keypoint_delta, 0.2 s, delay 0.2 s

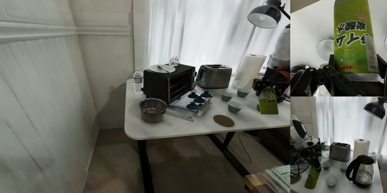R 652 289 566, 27 94 19, -94 22 26, 64. Camera 433, 1 48 88, 100 -1 0

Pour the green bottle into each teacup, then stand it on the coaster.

R422527491452511519524495472
